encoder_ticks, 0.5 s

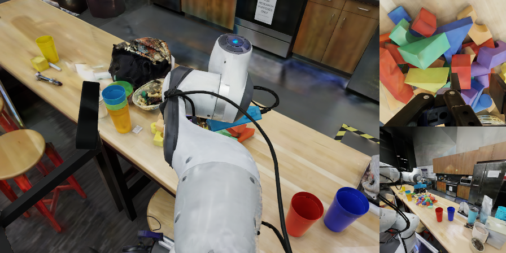R joints 14 -42 8 -142 13 117 -28, 362 189 260, 20 19 -96, -70 72 0, 35. Camera -196 -18 871, 61 31 -73, 44 -90 -1
2208,1574,2142,427,2199,3380,1733,35

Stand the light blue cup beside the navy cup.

2223,1859,2313,680,2175,3420,1891,35
